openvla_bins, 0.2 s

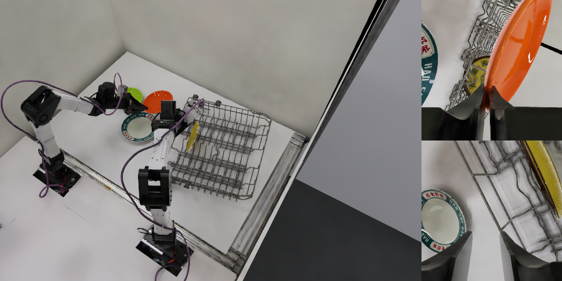R -157 -57 1300, 18 -13 98, 64 76 -1, 31. L -320 -157 1436, 84 -5 54, 33 -74 -58, 6. Camera 1257, 0 -53 -85

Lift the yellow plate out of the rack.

130 134 128 122 144 118 95 110 121 140 129 120 126 0
